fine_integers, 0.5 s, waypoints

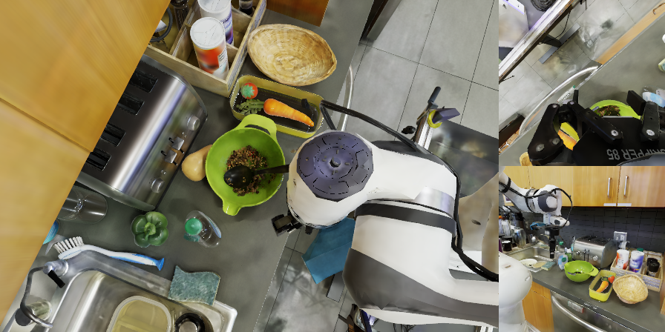R 327 114 213, -11 2 -99, 69 72 -6, 80. Camera 416 204 871, 8 -21 -97, -93 -36 0
32708,11434,21320,-11318,-28077,303,8029

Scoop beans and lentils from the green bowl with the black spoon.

33145,8085,20400,-19766,-22829,-2464,7362
